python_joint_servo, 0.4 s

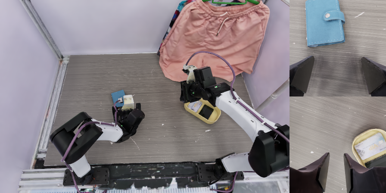R joints 19 83 61 -32 -8 5, 327 -165 143, 52 33 -79, 33 -93 -17, 29. L joints -48 101 34 24 -50 -31, 316 127 27, 88 16 -45, 15 -99 -6, 89. Camera -94 29 904, 49 0 -87, -3 -100 -1
right.servo_j([0.325, 1.442, 1.070, -0.550, -0.138, 0.090])
right.gripper.move(0.029)
left.servo_j([-0.838, 1.759, 0.590, 0.416, -0.873, -0.544])
left.gripper.move(0.089)

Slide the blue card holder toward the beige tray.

right.servo_j([0.325, 1.444, 1.070, -0.550, -0.138, 0.090])
right.gripper.move(0.028)
left.servo_j([-0.801, 1.734, 0.623, 0.362, -0.924, -0.614])
left.gripper.move(0.090)
